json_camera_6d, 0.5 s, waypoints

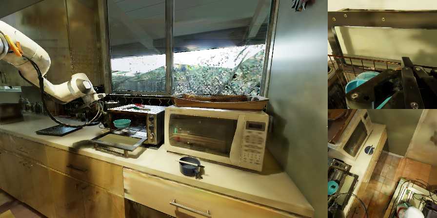R -383 108 871, 35 90 27, -87 21 45, 0. Camera 431, 0 -99 -17
{"arm": {"position": [-0.383, 0.108, 0.871], "rotation": [-0.349, 0.392, -0.851, -0.867, 0.208, 0.452], "gripper": 0.000}}

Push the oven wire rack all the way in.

{"arm": {"position": [-0.373, 0.146, 0.893], "rotation": [-0.334, 0.541, -0.772, -0.827, 0.224, 0.516], "gripper": 0.000}}
